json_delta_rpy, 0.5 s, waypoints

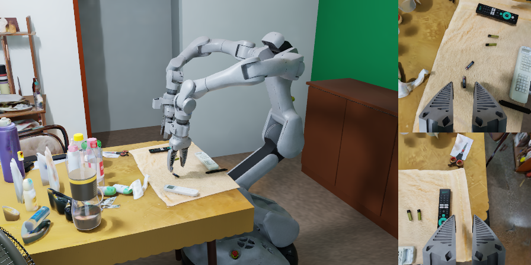R 504 -288 75, 21 1 -98, 1 -100 0, 53. L 554 114 60, 7 -20 -98, -94 -34 0, 64. Camera 1009 1688 827, -32 -88 -34, -94 34 0

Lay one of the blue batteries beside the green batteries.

{"right": {"position": {"x": -0.1, "y": 0.0, "z": 0.0}}, "left": {"position": {"x": -0.2, "y": 0.6, "z": -5.3}, "rotation": {"roll": 0.1, "pitch": -0.3, "yaw": 0.5}, "grip": 0.45}}
